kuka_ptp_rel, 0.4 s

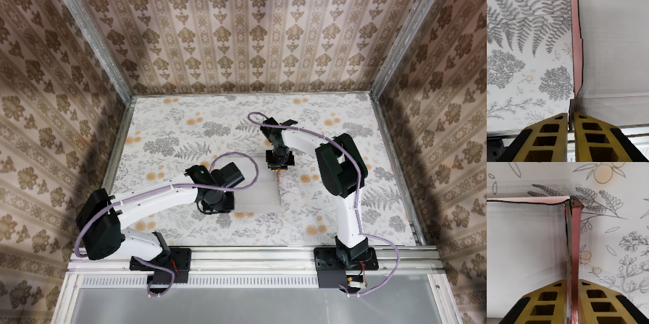R joints 31 120 86 -55 0 30, 336 -106 22, 0 0 -100, 0 -100 0, 5. L joints -56 79 56 -57 0 -57, 145 92 102, 8 -13 -99, 3 -99 13, 1. Camera -169 0 946, 50 3 -86, 0 -100 -3

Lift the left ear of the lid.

R: PTP_REL {A1 -0.01, A2 0.00, A3 0.00, A4 0.01, A5 -0.01, A6 0.13}
R: GRIP(0.5)
L: PTP_REL {A1 0.30, A2 0.06, A3 0.03, A4 0.22, A5 0.32, A6 0.29}
L: GRIP(24.0)
